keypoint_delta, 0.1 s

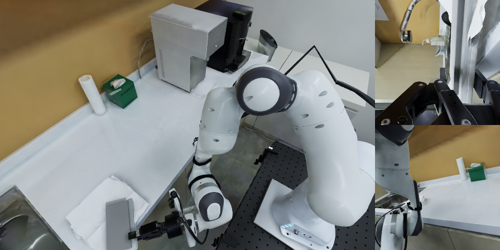R -182 712 98, -97 -2 -26, -2 100 0, 36. Camera 738, 0 78 63, 100 0 0

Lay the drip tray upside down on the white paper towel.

R500502499500502500501502500
